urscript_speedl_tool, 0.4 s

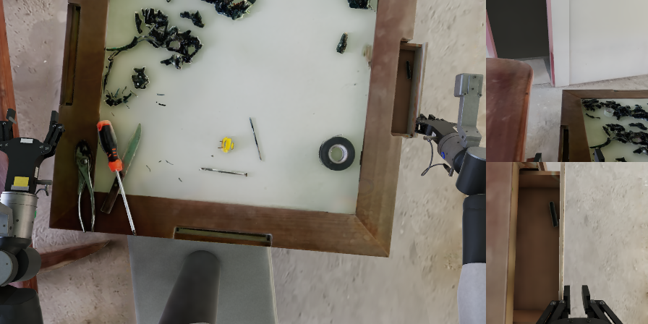R 450 966 76, 5 91 41, 99 0 -10, 14. L -355 777 62, 5 25 97, 100 0 -6, 70. Camera 965, 3 100 -2, 100 -3 0

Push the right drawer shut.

speedl(in_tool([0.000, -0.046, -0.001, 0.00, 0.00, 0.00]), a=5) # right
rq_move(200) # right
speedl(in_tool([0.000, 0.000, 0.000, 0.00, 0.00, 0.00]), a=5) # left
rq_move(0) # left
